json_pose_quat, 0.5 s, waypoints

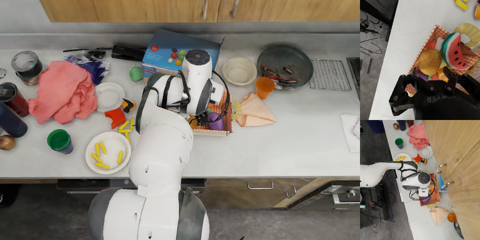R 671 -88 115, 1 -1 -100, 87 49 0, 88. Camera 157 -56 1073, 46 2 -89, 4 -100 0
{"arm": {"position": [0.671, -0.088, 0.115], "rotation": [0.005, 0.504, 0.864, -0.003], "gripper": 0.088}}

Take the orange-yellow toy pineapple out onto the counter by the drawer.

{"arm": {"position": [0.675, -0.090, 0.075], "rotation": [0.000, 0.506, 0.862, 0.002]}}
